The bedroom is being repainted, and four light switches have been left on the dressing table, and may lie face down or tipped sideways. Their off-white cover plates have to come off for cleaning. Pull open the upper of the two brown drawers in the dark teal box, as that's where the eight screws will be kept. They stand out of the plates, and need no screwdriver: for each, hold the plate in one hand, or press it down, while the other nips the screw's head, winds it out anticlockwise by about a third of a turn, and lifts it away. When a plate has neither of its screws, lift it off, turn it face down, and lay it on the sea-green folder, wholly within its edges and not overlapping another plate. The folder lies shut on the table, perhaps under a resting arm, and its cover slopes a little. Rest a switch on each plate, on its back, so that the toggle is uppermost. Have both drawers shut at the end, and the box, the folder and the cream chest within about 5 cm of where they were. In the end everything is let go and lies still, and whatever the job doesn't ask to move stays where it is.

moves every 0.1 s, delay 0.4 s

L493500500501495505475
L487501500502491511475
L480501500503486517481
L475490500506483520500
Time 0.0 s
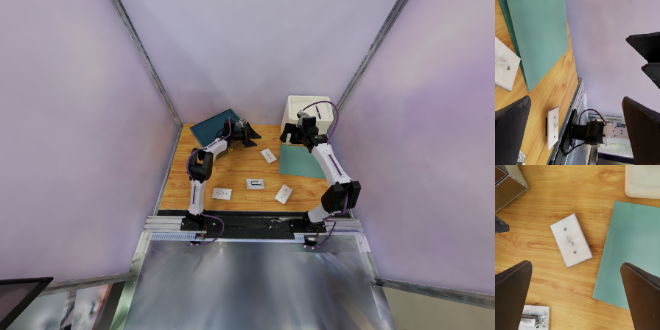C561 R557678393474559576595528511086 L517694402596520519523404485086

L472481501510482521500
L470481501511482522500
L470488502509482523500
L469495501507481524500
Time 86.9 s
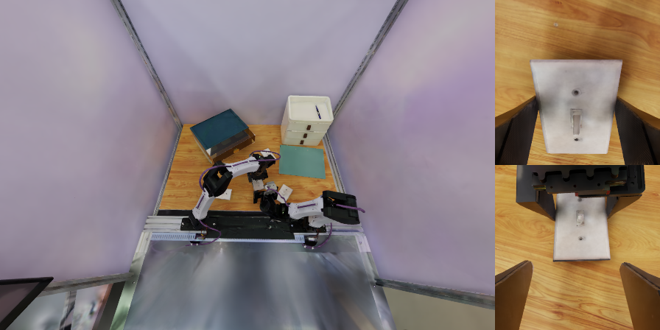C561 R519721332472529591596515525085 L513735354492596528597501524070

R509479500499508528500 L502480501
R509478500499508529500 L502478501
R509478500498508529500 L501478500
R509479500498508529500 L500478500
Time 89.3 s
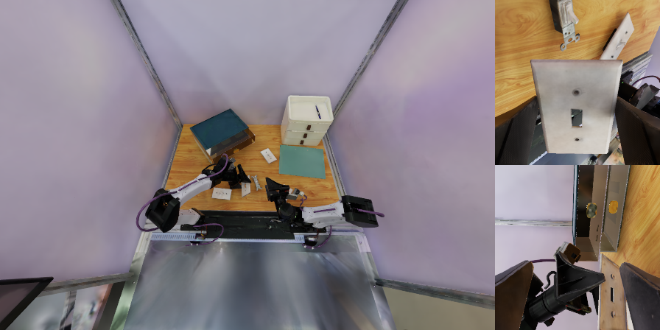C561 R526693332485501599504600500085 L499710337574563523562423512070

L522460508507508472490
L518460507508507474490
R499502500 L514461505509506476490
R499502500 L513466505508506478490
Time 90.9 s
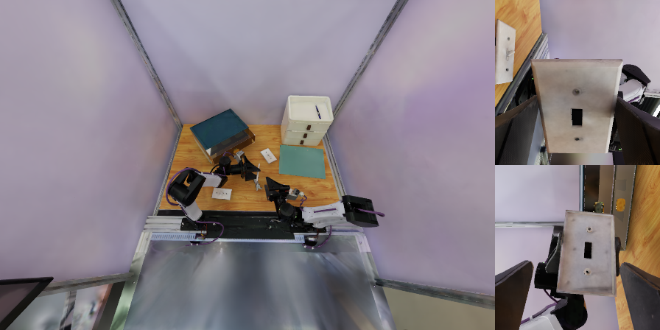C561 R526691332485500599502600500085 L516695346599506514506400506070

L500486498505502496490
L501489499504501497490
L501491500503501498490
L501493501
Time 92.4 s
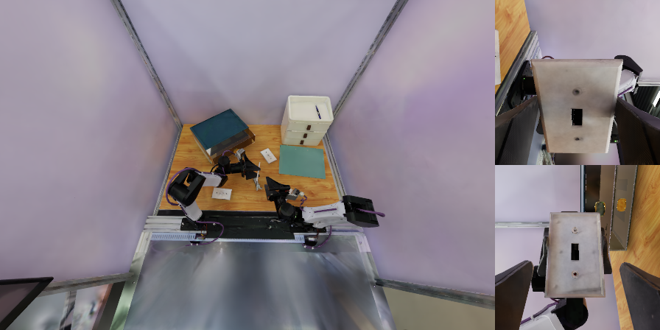C561 R525691332486500599501600500085 L516691346599500511500400501070

R480500507500487499500
R479500507500486499500
R475500503500482500500
R474499500500481500500
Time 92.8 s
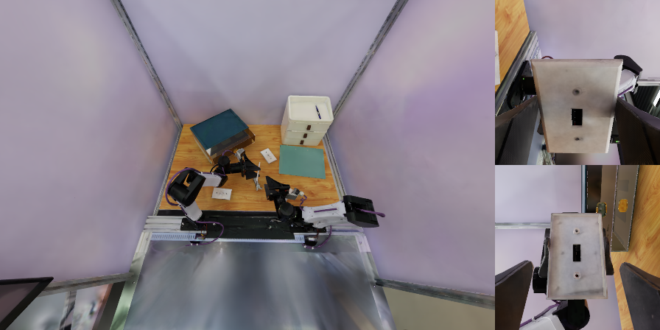C561 R525690333485500599501600500085 L516690345599500511500400500070

R476498500500482500500
R479498498500484500500
R480498497501485500500
R481497497501485500500
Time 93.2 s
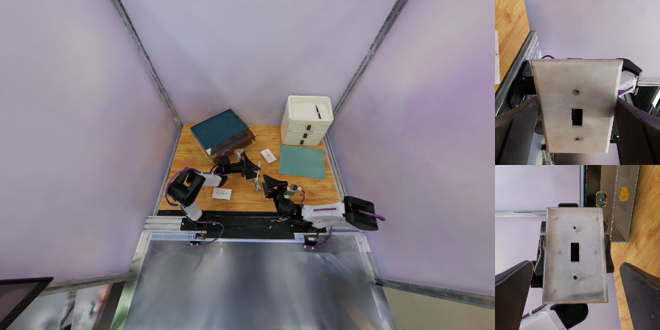C561 R521691336474501597501600499085 L516690345599501511501400501070

R482497497501485501500
R483495497501485501500
R485495497501487501500
R489494497501490501500
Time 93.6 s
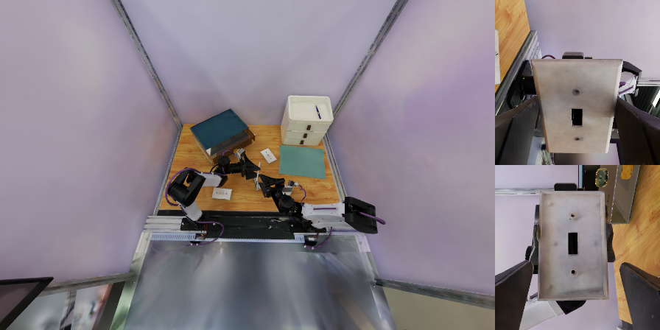C561 R516691336462502592502600498085 L516690345599501511501400501070

R491494497501494501500
R494494497502496501500
R496493499502498502500
R497493500502498502500
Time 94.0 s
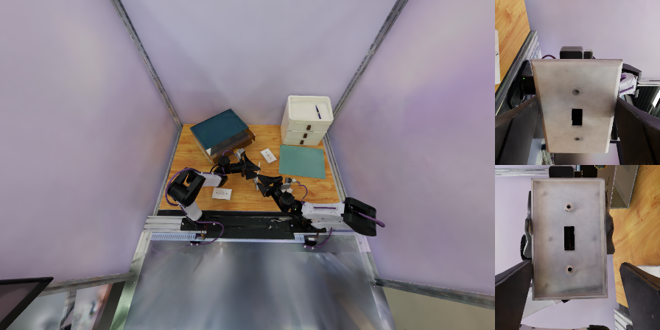C561 R514692336452503588502600498085 L516690345599501511501400501070

R497493500502499502500
R498493501502500502471
R499493501502500502471
R500495501501500502479
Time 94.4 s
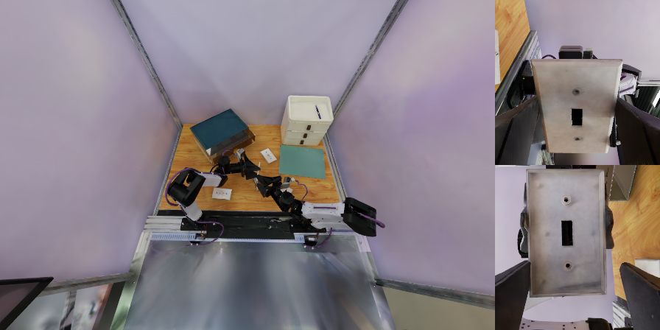C561 R513692335450504586503600497085 L516690345599501511501400501070

R501499500500500500487
R501499500500500500487
R501499500500500500487
hold
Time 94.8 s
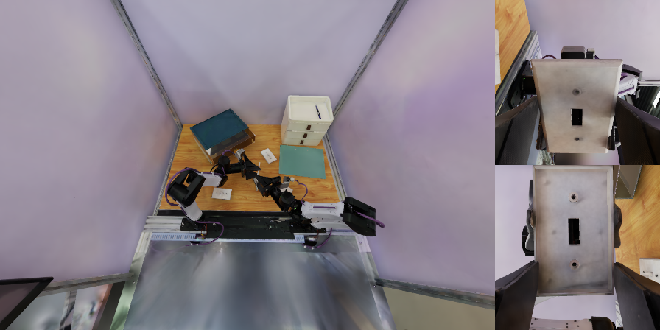C561 R512691335449502586502600498069 L516691346599501511501400501070

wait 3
L500501500500500500517
L500500500500500500517
L500500500500500500515
R500502500
R499503500 L494500501500501500500
R499503500 L487501502500503500500
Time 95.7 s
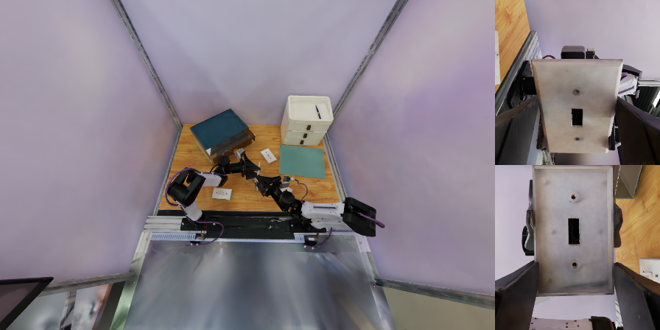C561 R512690335449501586501600499069 L516690346599501512501400500084

R499503500 L481501501500505500500
R499503500 L477501501500506500500
R507502504502498497490 L477501498500507500500
R514502509505495494490 L477501495500509500500
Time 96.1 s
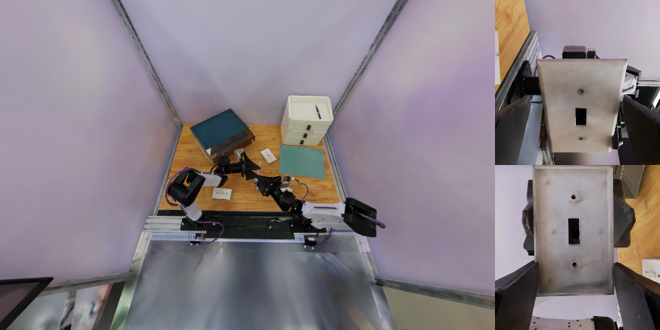C561 R512690335449501586501600499069 L515690346599501511500400501085

R524502514508491489490 L477503492496504504500
R528504512510487485490 L478504489493499508500
R527512507510482481490 L477507486488494512500
R522520502509479478490 L476515484484491515500
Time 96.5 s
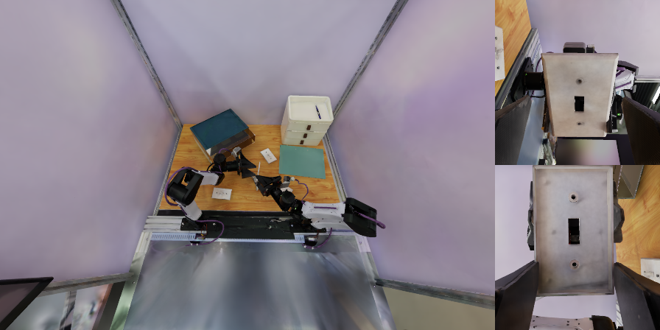C561 R514690337449501586502600500069 L509690348600500509500400501085

R519525499508477476490 L474526488479487519500
R518524497508475477490 L473535491475485521500
R519517498510473478490 L472539492473483522500
R520508500512472479490 L471540490473483523500
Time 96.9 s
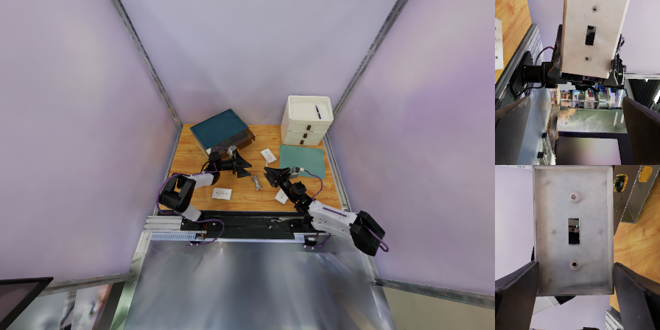C561 R527685347447496585512599512069 L503685345599504511504400501085

R521502502514471479490 L471541489473483523500
R522499501515471479490 L470539489473483523500
R523501501516471479490 L470535490474483522500
R525503502515472479490 L471531491476483522500
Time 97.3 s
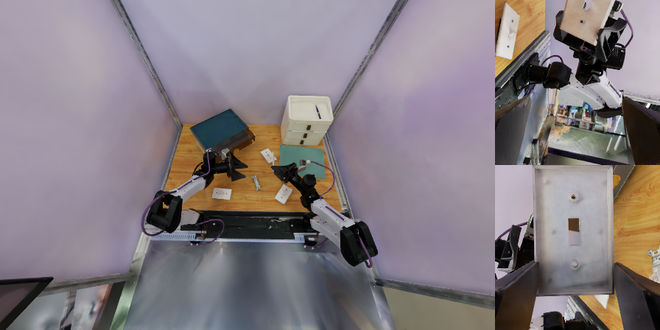C561 R538691353437505577531593519069 L496687343595522524518403518085

R524506502514473481490 L471530490477484522500
R523508501512475483490 L471531488477484522500
R520510498510478485490 L470532488477484521500
R517511497508481487490 L470531487477483521500
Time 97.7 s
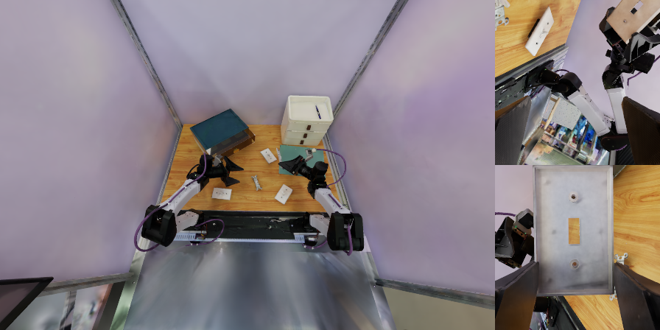C561 R549688359424510565543582538069 L489693341584543532529413540085

R516511495506483489490 L470530487476482521500
R515511495504484491490 L470529488476482521500
R514511494503486492490 L471529487477482520500
R513511493503486493490 L471530486476482520500
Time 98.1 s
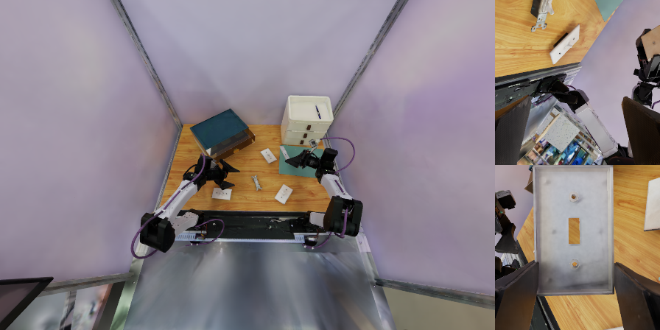C561 R558688364417517553549567555069 L482698339570562534537427557085

R513509492503486494490 L472532485476482520500
R514506494504486494490 L473531484476482521500
R516506495504486494490 L473531484476482521500
R517506495505486493490 L472530483476481521500
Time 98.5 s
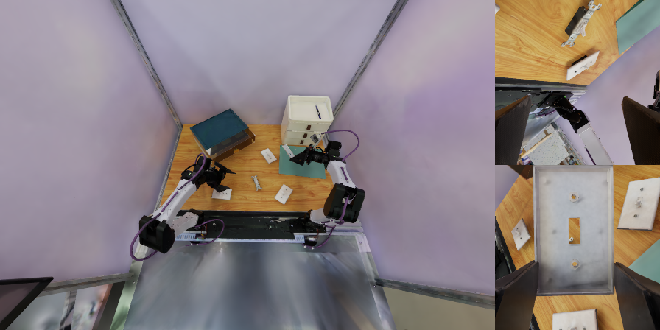C561 R565689368415525546551556565069 L475703338553578533537443574085

R521511497506485491490 L471530483476481521500
R525517499506484488490 L471530482476481522500
R524528498507483485490 L472529482476481522500
R521536496507482484490 L472529482477481522500
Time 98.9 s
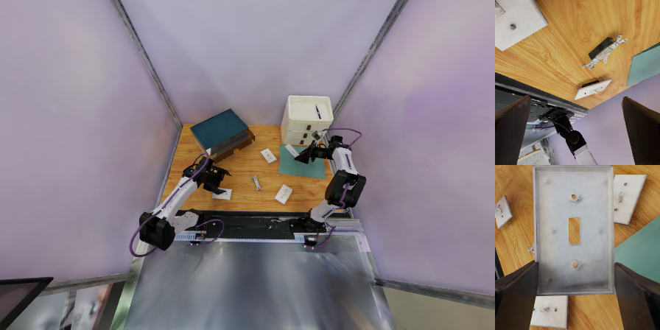C561 R572690372413531538549545575069 L469709336535590526532462587085

R513543491507482483490 L475529483479484520500
R508546491509482482490 L478530483482486517500
R504549491509482482490 L483522485486490513500
R501554491510482482490 L486515486490493510500
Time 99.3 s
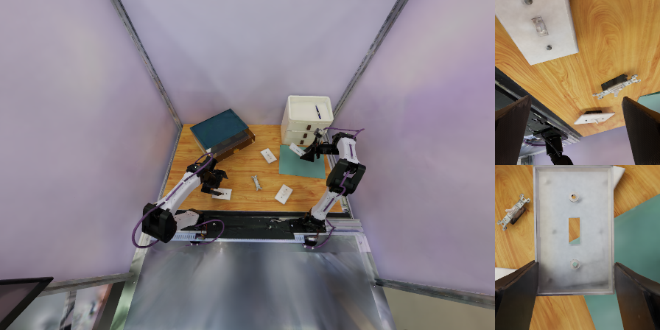C561 R580695377414539531544530585069 L464715334519597515524480595085

R497556491509482482490 L488511485491496508500
R495553492509483484490 L489510485491498507500
R496542494507487487490 L490510485491498506500
R497534495505490490490 L490510485491498506500
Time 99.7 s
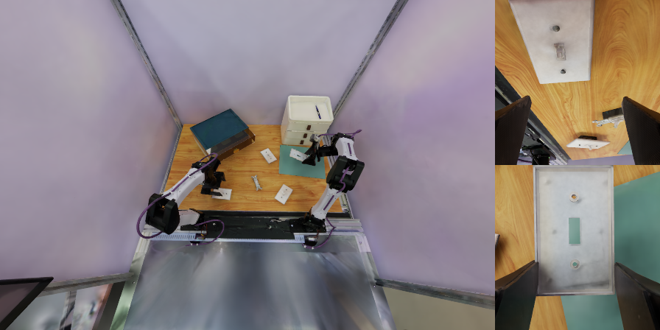C561 R585708376419554523533509594069 L461720334507600507514493599085

R497529495503493494490 L491509486492499505500
R495526493501495496490 L493506488494499504500
R493524491499496498490 L496504492497500503500
R492520490497497499490 L497503494
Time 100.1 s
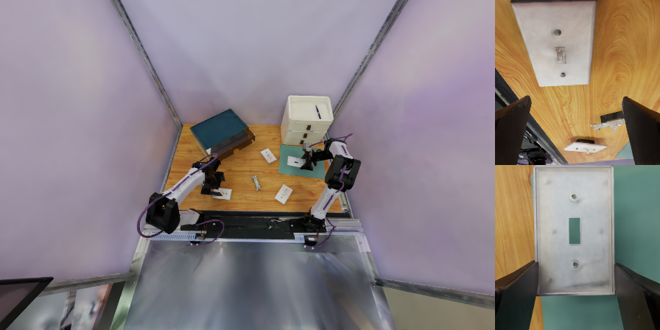C561 R584720376424563518521498598069 L460721333505600505512494599085

R491517489496498501490 L499503496
R491517488495498502490 L499502498
R490519487494499502490
R490520486494499503490
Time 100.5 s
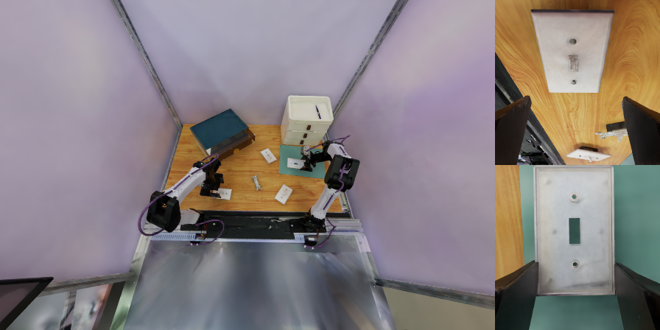C561 R586725377428567519517490598069 L458722331501600500512500599085

R490521486493499503490
R490518486493499503490
R490515486493499503490
R490512485493499503490
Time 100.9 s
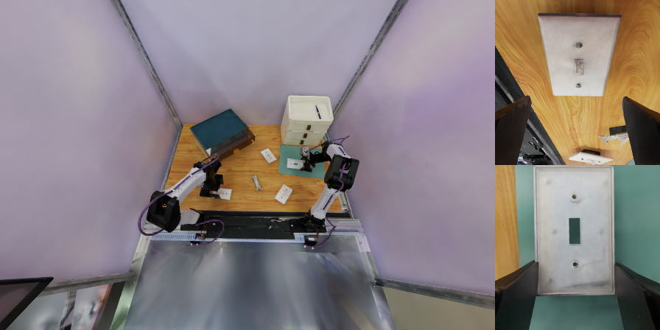C561 R586727377429568520516488598069 L458723330500600499512501599085

R490512485493499503490
R490511485493499503490
R490510487493499503490
R493506491495499502490
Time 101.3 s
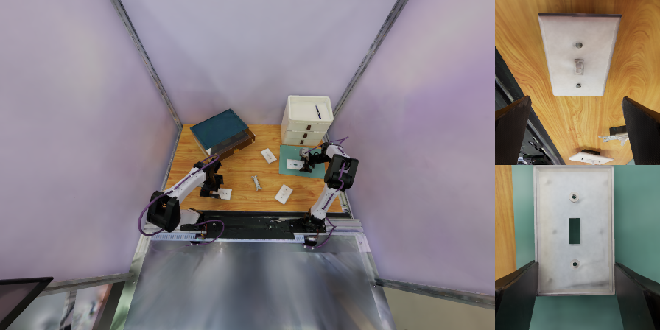C561 R586729377429568520516488598069 L458723330500600499512501599085

R496502494497500502490
R498499495
R499498496
R499498498
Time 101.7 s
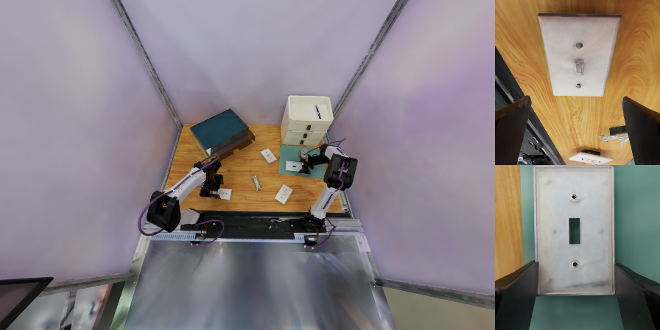C561 R584732375428567517515492599069 L458723330500600499512501599085

R500497500
R500498500
R500498501
R500498501
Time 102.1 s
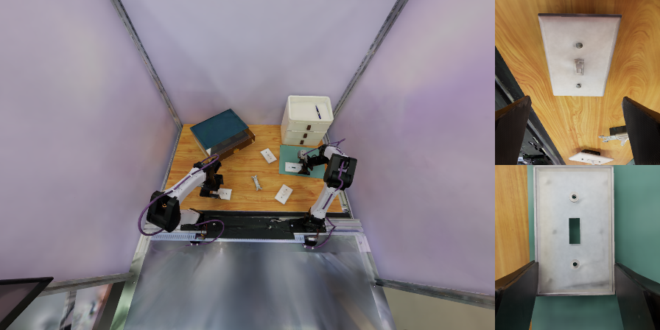C561 R583733374427567515515494599069 L458723330500600499512501599085

R500498501
R500498501
R500498502
R500498502
R500498502
R500501502
R500504502
R500505502
R500505502
R501504503
R501503504
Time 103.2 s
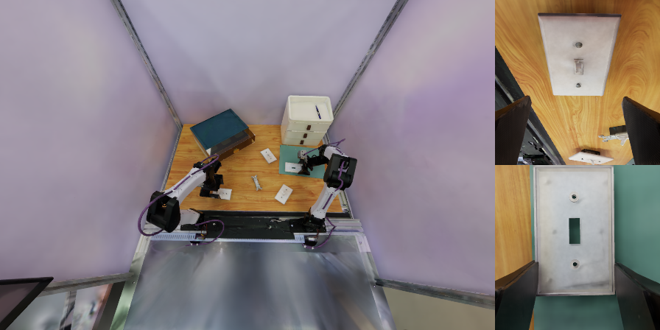C561 R583733373427567514515495599069 L458723330500600500512500599085

R501503504
R501502504
R501502503
R501502502
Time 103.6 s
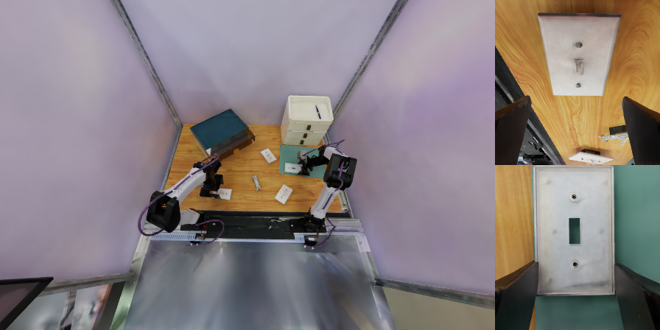C561 R583733373427567514515495599069 L458723330500600500512500599085

R500502501
R500502500
R500502500
R500502499
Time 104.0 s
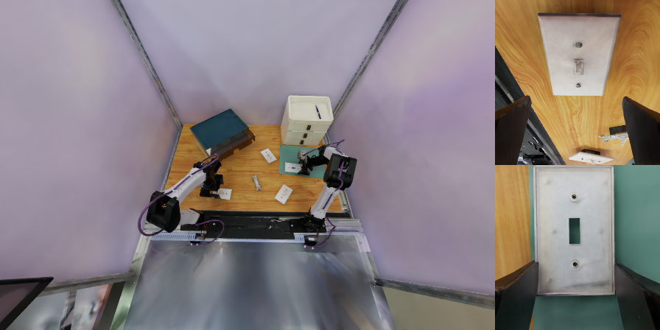C561 R583733374427567515515494599069 L458723330500600500512500599085

hold
hold
hold
hold
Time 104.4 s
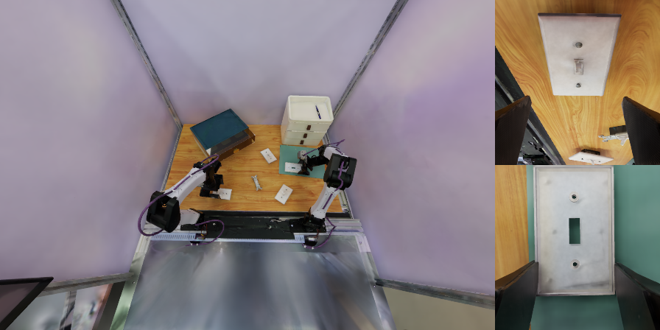C561 R583734374427567515515494599069 L458723330500600500512500599085

R500500500500500500517 L501506500
R500500500500500500517 L502511501
R500499500500500500515 L502517501
L503520503499500499500
R500495500 L503522503
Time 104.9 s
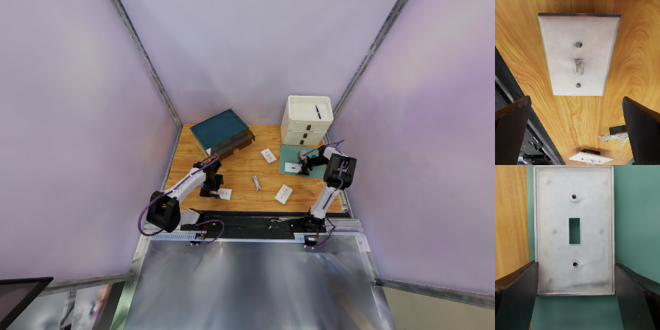C561 R583734374427567515515494599070 L458723330500600500512500599085

R500491500 L504523504
R500486500 L504522504
R500481500 L504521504
R500476501 L504518504
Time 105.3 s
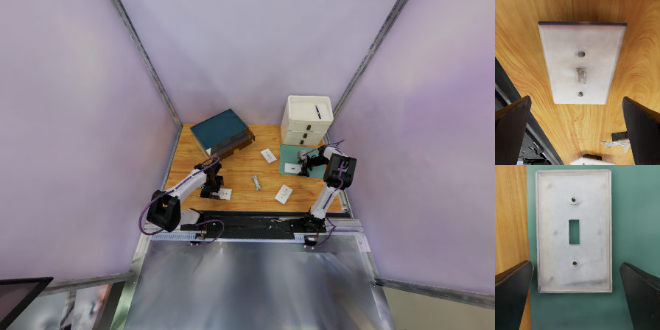C561 R583734374427566515515494599085 L458728329500600499512501599085

R501471503 L503514503
R499463502502505499500 L503509503
R496456501502509499500 L503506502
R483457496502515499500 L502504501
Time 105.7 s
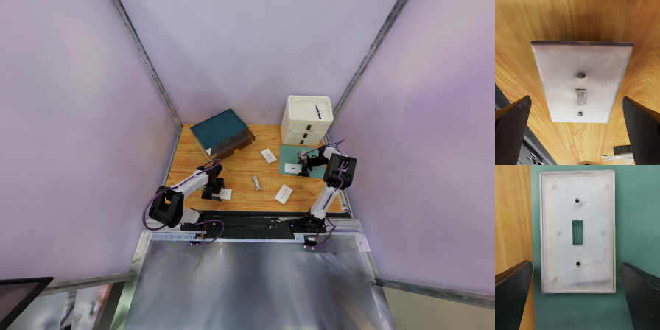C561 R583733373426566514515496599085 L458733329500600498512502599085

R469464490501519500500 L502504500
R470479491500516500500 L502503499
R467486496500517500465 L501503499
R470490502502520500465 L501503499
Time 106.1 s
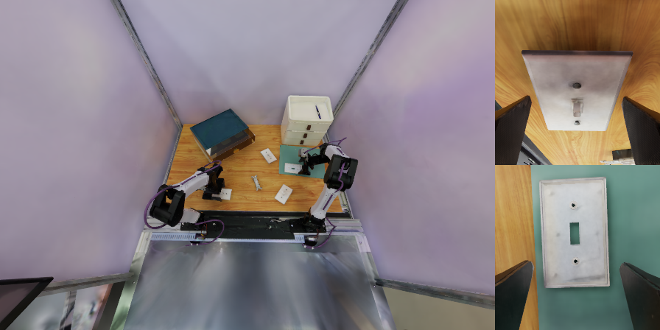C561 R583725373428567519521495598085 L458735330501600500512500599085

R464493497501524500474
R461490498503525498500
R476487509505522497500
R479488512506524497500
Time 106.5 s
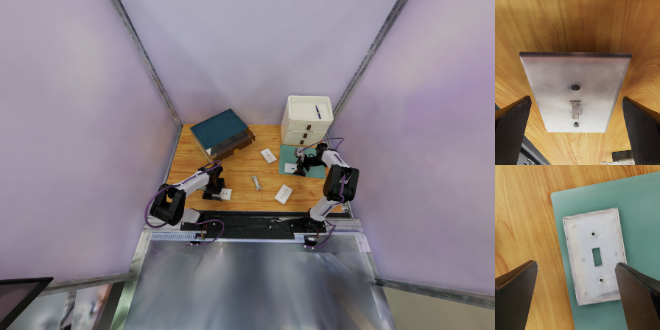C561 R571722367429566525534500594052 L458736330500600499512501599085

R478491511505526497500
R479493507504524497500
R473488506506525497500
R474486510507528498500
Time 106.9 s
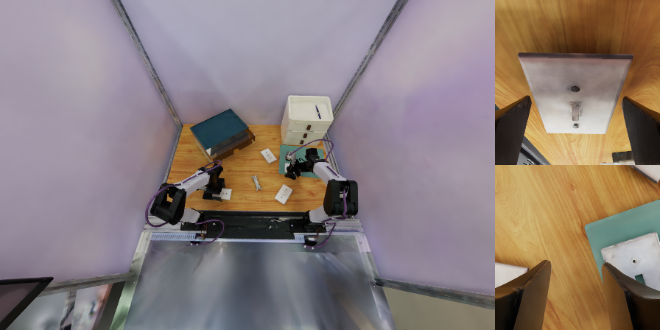C561 R558721362433566534548503588050 L459736330501600499512501599085

R475488509507527498500
R472487507507529499500
R473485510508532499500
R475485510508530500500
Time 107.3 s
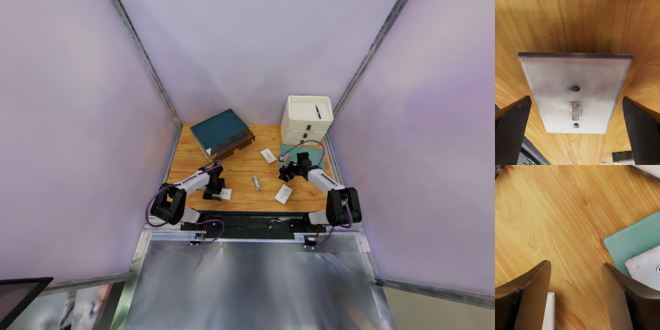C561 R549723358440569540559504581050 L459736330501600499512501599085

R473483509509531501500
R473483510509533502500
R474483511509532502500
R472482512509531503500
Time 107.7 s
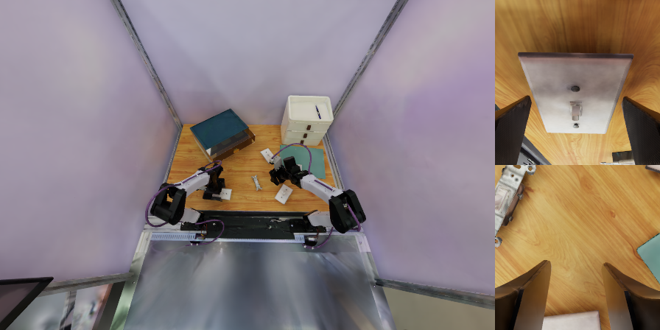C561 R537724353450573547570503571050 L459736330501600499512501599085

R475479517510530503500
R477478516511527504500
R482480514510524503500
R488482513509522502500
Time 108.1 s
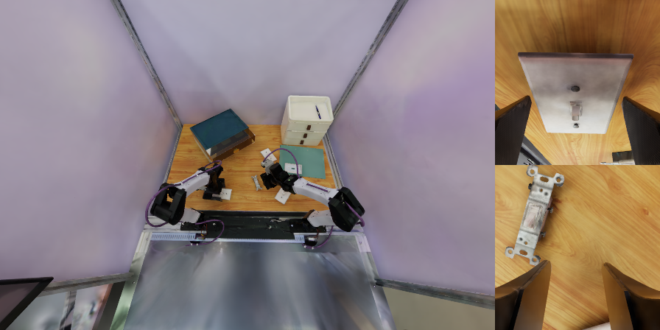C561 R526725347462575555583501556050 L459736330501600499512501599085

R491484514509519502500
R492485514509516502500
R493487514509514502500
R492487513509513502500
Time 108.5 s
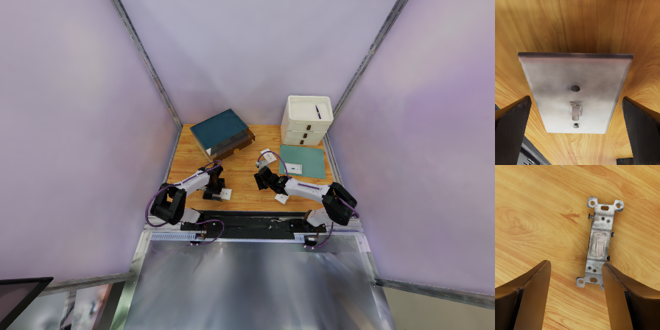C561 R519725347471574561591501542050 L459736330501600499512501599085

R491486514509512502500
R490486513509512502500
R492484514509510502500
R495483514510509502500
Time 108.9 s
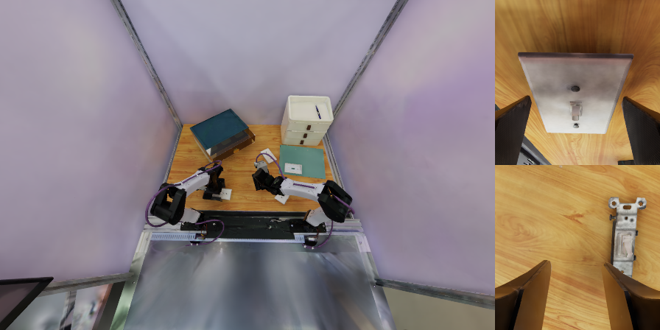C561 R518726346476574563594500535050 L459736330501600499512501599085

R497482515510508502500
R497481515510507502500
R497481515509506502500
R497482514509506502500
